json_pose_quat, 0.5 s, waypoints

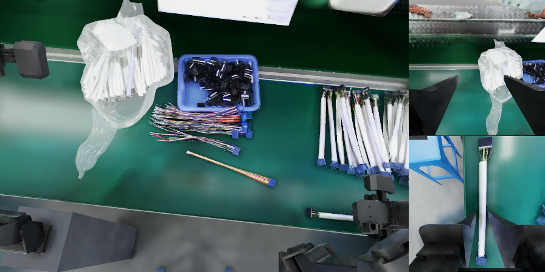R 128 -474 16, 0 21 -98, 100 -1 0, 24. L 352 304 271, 75 -2 -67, -1 -100 1, 86. Camera 28 -102 738, 36 4 -93, 11 -99 0
{"right": {"position": [0.128, -0.474, 0.016], "rotation": [0.073, -0.705, -0.701, -0.075], "gripper": 0.024}, "left": {"position": [0.352, 0.304, 0.271], "rotation": [0.009, 0.913, -0.003, 0.408], "gripper": 0.086}}

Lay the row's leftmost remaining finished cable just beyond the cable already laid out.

{"right": {"position": [0.128, -0.473, 0.034], "rotation": [0.072, -0.705, -0.702, -0.072]}}
